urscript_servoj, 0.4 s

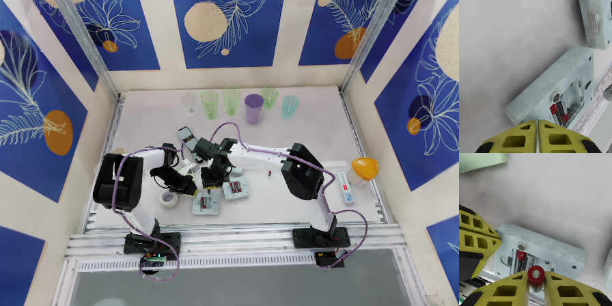R joints 59 118 92 -51 -15 53, 189 98 74, -12 32 -94, 13 -93 -34, 9. L joints -10 95 44 -50 41 20, 176 160 39, -27 -61 -75, -32 -68 66, 0. Camera -203 24 971, 52 -1 -86, -3 -100 -1
servoj([1.0317, 2.0596, 1.6060, -0.8905, -0.2669, 0.9179]) # right
rq_move(230) # right
servoj([-0.1823, 1.6606, 0.7604, -0.8764, 0.7088, 0.3466]) # left
rq_move(255) # left

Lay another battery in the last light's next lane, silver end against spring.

servoj([1.0441, 2.1233, 1.6494, -0.9876, -0.3862, 0.9988]) # right
rq_move(255) # right
servoj([-0.1802, 1.6790, 0.7588, -0.8753, 0.6692, 0.3563]) # left
